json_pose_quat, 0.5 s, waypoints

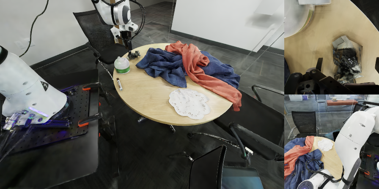R 454 456 72, 0 0 -100, -10 99 0, 88. Camera 343 -359 507, 17 60 -78, 96 -28 -1
{"arm": {"position": [0.454, 0.456, 0.072], "rotation": [0.000, 0.052, -0.999, 0.000], "gripper": 0.088}}

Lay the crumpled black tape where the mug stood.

{"arm": {"position": [0.471, 0.464, 0.038], "rotation": [0.000, 0.033, -0.999, -0.001], "gripper": 0.087}}
